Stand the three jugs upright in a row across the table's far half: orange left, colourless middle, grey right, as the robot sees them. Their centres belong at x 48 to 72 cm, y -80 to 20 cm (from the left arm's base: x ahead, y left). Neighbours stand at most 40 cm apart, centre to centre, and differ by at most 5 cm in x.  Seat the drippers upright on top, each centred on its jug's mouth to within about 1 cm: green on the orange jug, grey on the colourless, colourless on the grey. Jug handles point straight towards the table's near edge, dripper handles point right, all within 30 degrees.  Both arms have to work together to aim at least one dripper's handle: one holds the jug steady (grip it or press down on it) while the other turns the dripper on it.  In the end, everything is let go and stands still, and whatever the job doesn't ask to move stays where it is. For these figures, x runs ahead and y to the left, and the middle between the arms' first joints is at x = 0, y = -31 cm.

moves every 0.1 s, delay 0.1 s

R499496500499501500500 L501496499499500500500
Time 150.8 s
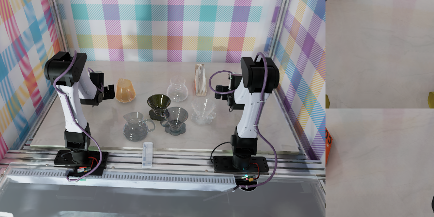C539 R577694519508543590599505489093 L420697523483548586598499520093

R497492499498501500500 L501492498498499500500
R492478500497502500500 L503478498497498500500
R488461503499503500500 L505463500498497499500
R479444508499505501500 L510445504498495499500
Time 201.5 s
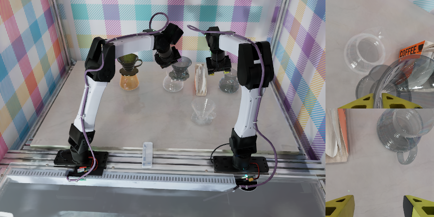C539 R562671521521586547598480493042 L507662530518574565589460521006

hold
hold
hold
hold
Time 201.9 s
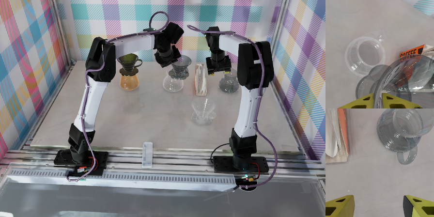C539 R562671521521586547598480493042 L506662531517574566589461522006

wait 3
R496501495499499499500 L499499506
R492502489498497498500 L497498512500501500495
R484504478496494496500 L493497526
R479505468495492494500 L489497535
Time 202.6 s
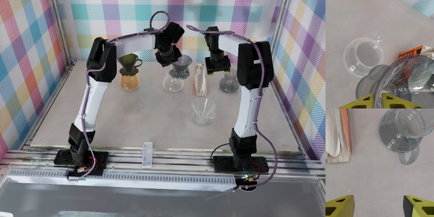C539 R560671521520586547598480495042 L507661532517573566589460521006

R486505469495494495500 L488499530
R488504464495494494500 L487502529498503501495
R488502462495494493500 L490504527497505501495
R483504457494492493500 L492502531498505500495
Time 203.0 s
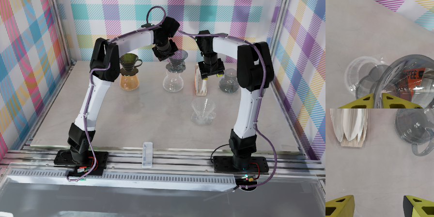C539 R551673513520587545597475507042 L503659544515572568588460523006

R481505454493491492500 L494509524498505500495
R483506453493492492500 L493515517498504501495
R484506452493493491500 L496519510498504500495
R485507452493493491500 L500519506498504500495
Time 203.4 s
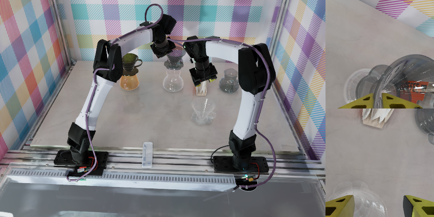C539 R542673503519588543594470519042 L501661551515572567589460523006

R487506453494493491500 L502519504498504499495
R491506456494494492500 L501517505499503499495
R499504466496497493500 L501514506500503498495
R502503471496498494500 L501510506500503498495
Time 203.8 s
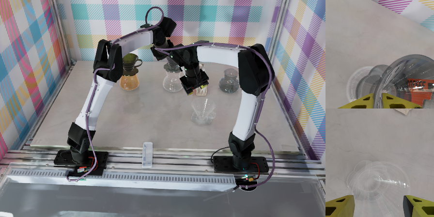C539 R533675492519589541589467532042 L501665550515574566589462523006

R504503474497498494500 L501506506500503498495
R503503474497497494500 L501503506501503498495
R504503476497498494500 L501503506501503498495
R506503479497499494500 L501503506501503498495
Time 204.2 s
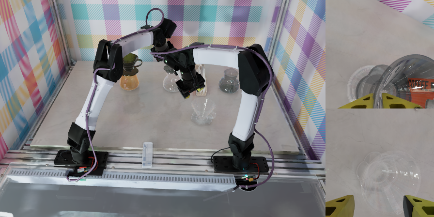C539 R529675487519590540586465536042 L501666550515574565590462523006

R509503483497500494500 L500503505500502498495
R509503485498500494500 L500502503
R508503486498500494500
R506503485498499494500 L502501499
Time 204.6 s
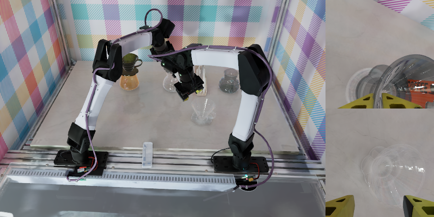C539 R527676484520590539585464539042 L501667552517574565589461521006

R506503485497499494500 L501501499
R507503487497499495500
R509503490498500495500
R509503492498501495500
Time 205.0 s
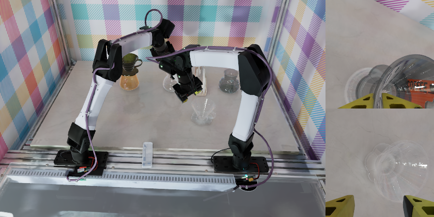C539 R526676482520590539584464541042 L501667552518574565589460521006

R509503492498501496500
R509503493498501496500
R509503493498500496500
R509503494499500496500
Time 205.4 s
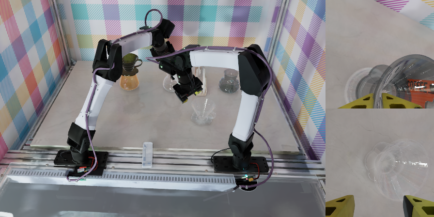C539 R527676481521590538584463541042 L501667552518574565589460521006

R507503495499500496500
R506503496
R504501498
R503501499
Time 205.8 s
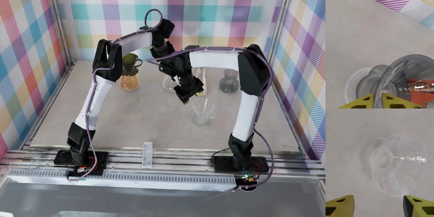C539 R528676480524590537583461541042 L501667552518574565589460521006

hold
hold
hold
hold
